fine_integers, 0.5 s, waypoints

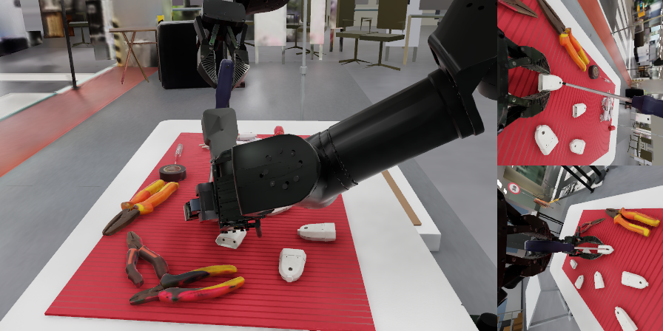R 572 6 244, -10 72 -69, -94 -29 -16, 26. L 595 52 19, 27 -80 -54, -95 -32 0, 37. Camera 483 787 395, 6 -93 -36, -100 -6 0
57207,607,24366,-20208,13877,7109,2557,59546,5248,1911,19127,-13761,10381,3748

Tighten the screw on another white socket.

57109,693,23829,-20214,13857,7124,0,59524,5264,1864,19133,-13806,10386,2658
